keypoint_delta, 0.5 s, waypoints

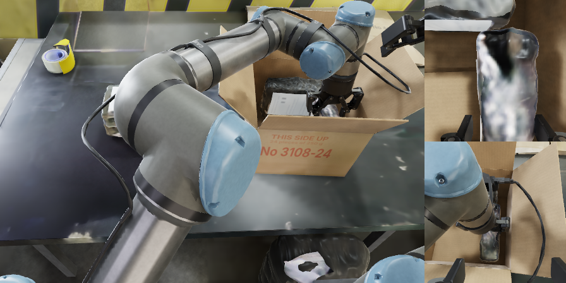R 384 339 515, -1 88 48, 100 -2 4, 87. L 348 623 614, 13 99 0, 99 -13 -2, 66. Camera 761, 2 77 64, 100 -3 0

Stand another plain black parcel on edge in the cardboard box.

L497476500504500499495501499
